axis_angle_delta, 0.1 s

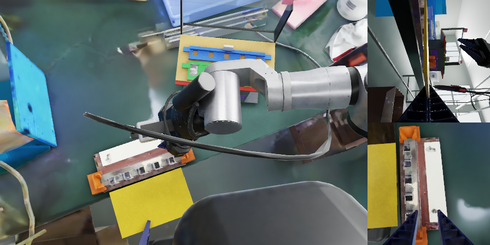R 308 76 134, -6 54 -84, 99 12 0, 28. L 104 143 22, 94 -33 0, 0 0 100, 3. Camera 152 36 919, 24 -4 -97, -15 -99 0

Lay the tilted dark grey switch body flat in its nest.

right position: -0.9 1.7 -1.0; rotation: 0.93 -0.08 0.36 0.9; gripper: 2.9
left rotation: 0.00 1.00 0.01 0.1; gripper: 0.0
